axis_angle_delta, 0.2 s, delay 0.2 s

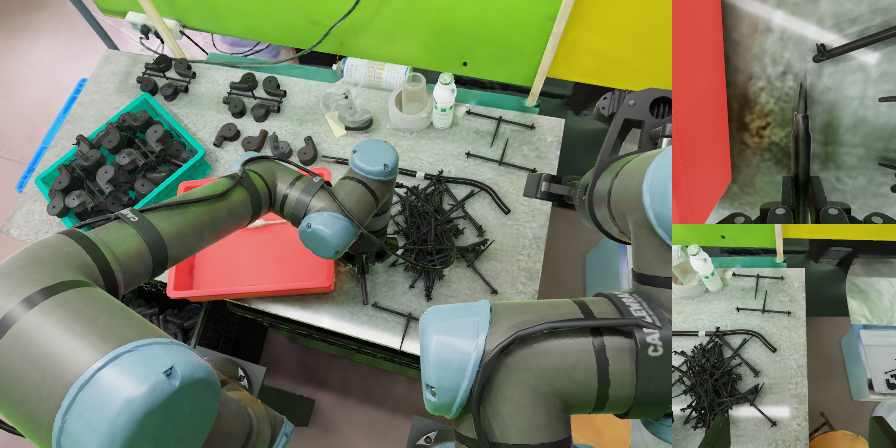R 367 -287 412, 46 1 -89, 1 -100 0, 88. L 319 15 42, -26 8 -96, 37 -91 -17, 13. Camera 62 -150 957, 33 24 -91, 29 -95 -15

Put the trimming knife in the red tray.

left position: 0.1 2.7 5.6; rotation: 0.07 -0.16 0.99 2.0; gripper: 0.0
